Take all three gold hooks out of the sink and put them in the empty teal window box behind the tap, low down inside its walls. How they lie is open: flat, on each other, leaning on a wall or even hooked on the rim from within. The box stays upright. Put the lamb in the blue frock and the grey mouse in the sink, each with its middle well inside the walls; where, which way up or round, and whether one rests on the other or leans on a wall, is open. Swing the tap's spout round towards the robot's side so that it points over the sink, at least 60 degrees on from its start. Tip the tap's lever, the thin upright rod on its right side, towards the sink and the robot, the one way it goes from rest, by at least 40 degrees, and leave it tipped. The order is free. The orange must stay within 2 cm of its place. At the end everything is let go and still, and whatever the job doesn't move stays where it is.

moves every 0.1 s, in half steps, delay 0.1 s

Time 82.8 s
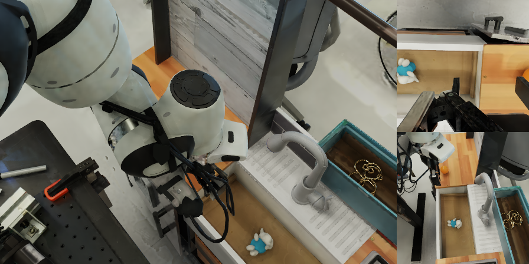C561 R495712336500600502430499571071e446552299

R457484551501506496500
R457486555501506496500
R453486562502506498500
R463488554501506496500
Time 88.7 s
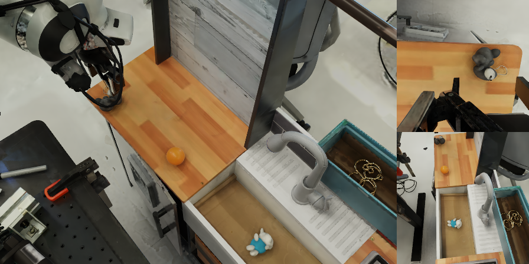C561 R443708393499600502429498570071e412558320

R501502496
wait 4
R510494490500500500517
R519488480500500500517
R525482473502496500514
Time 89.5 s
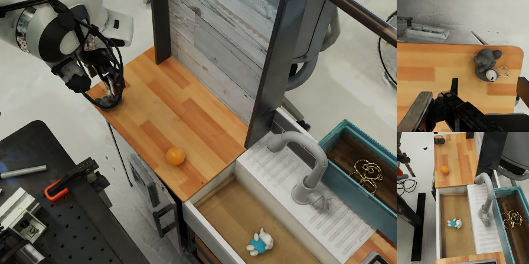C561 R443708392499600501429498570079e412558320

R530480474504492499500
R525482481504492499500
R515488491506482501500
R506494501509474502500
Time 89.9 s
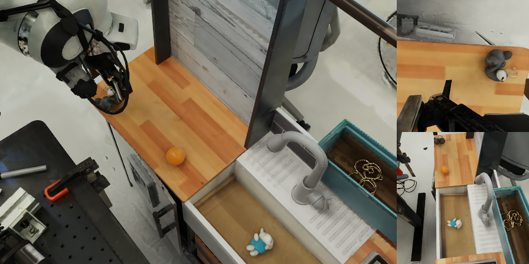C561 R446707388499600501427498568088e414555318

R503500506513464502500
R505502507514456501500
R507502507516452501500
R507502507517450503500
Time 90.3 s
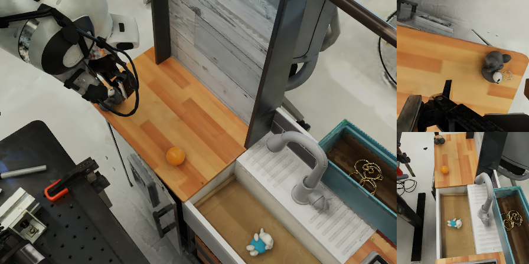C561 R446706388498600506415495552088e418554316

R507500507517450503500
R509500506517450503500
R510500508516452501500
R510502508516452501500
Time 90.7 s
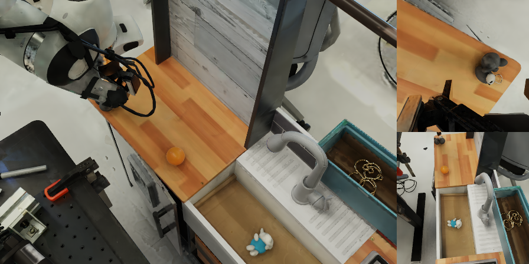C561 R446707389494599513404491528088e426554313

R508504509516450501500
R508506509516450501500
R510510510516450501500
R510514510519452503500
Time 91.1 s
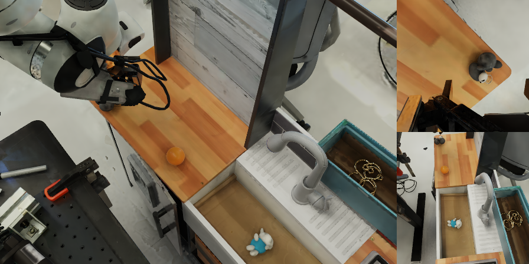C561 R446706389490598518401489500088e434554310

R510520512519452503500
R510522512519452503500
R511524514519452503500
R509522517519454503500
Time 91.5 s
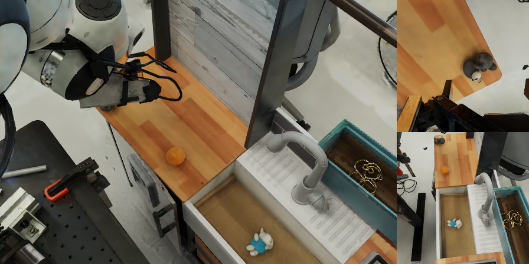C561 R446706388484596522404490473088e443556305

R510522519519454503500
R512522520517454503500
R512522522517452505500
R514522522517452505500
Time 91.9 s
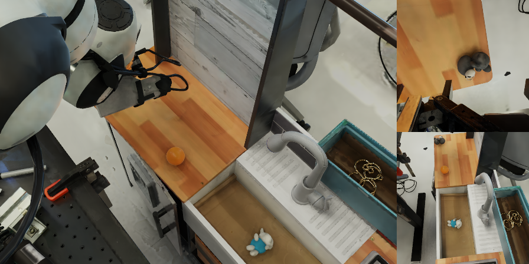C561 R446706388479595524413493451088e449559301

R516522521515454505500
R516522521513456506500
R516522521511464506500
R514522522509472506500
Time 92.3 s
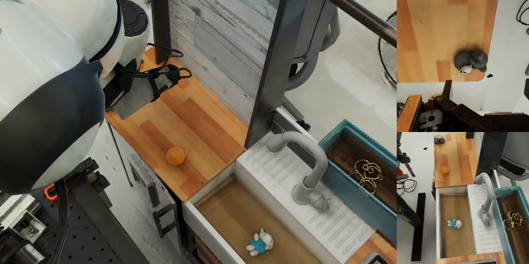C561 R446707389472593525430498428088e457563296

R514520520507484507500
R512520518503492506500
R511518516
R513518516
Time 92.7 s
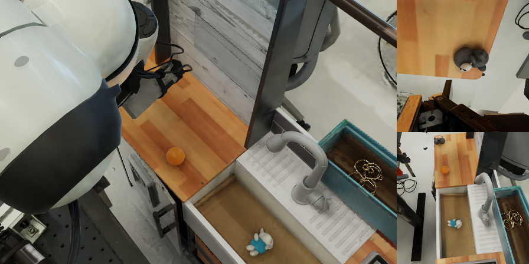C561 R446707389469592525438500422088e460566295

R513516516
R515516515
R515516513
R510512512
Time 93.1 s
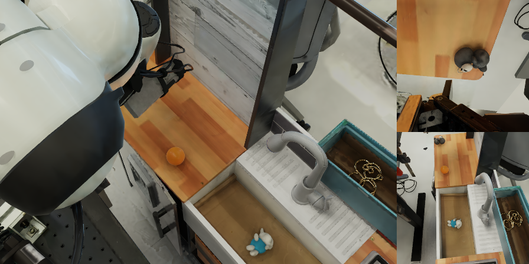C561 R446708390468591525438499421088e460567295

R505506507
R503502504
hold
R498494498
